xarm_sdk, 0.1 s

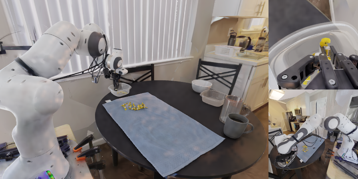R 550 522 24, -5 12 -99, 28 96 10, 14. Camera 58 -499 528, 51 76 -40, 83 -55 0
arm.set_servo_cartesian([549.9, 521.6, 23.8, 174.3, -4.3, 164.2])
arm.set_gripper_position(136)

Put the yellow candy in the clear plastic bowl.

arm.set_servo_cartesian([550.5, 522.2, 23.7, 174.1, -4.2, 164.2])
arm.set_gripper_position(32)
